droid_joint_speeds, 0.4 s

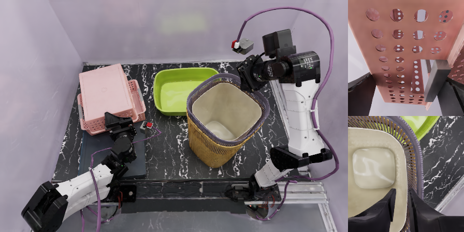R joints 13 93 133 -92 -12 -23, 291 -212 368, 54 34 -77, 63 -77 10, 19. L joints -40 48 8 40 -58 90, 260 298 192, 95 31 0, -1 0 -100, 82. Camera -181 25 951, 51 1 -86, -1 -100 -2

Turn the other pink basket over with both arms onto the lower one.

[0.00, 0.01, 0.01, -0.01, -0.01, 0.00, 0.80, -0.01, 0.06, -0.02, 0.01, -0.01, -0.02, 0.54]
